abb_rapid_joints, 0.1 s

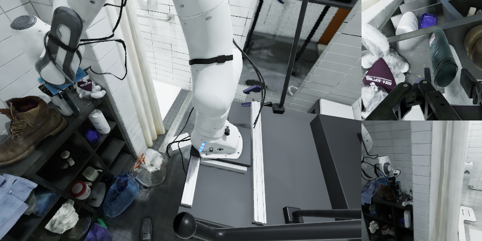R joints -8 21 6 -121 -17 154 38, 638 -23 432, 23 -11 -97, 43 90 0, 46. Camera 14 428 997, 14 -59 -80, -97 -23 0
MoveAbsJ [-7.6,20.6,6.4,-120.8,-17.0,154.2,38.3], vmax, fine, tool0;
g_MoveTo 45.7;

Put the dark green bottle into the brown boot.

MoveAbsJ [-6.8,22.9,5.7,-119.6,-18.0,155.3,39.3], vmax, fine, tool0;
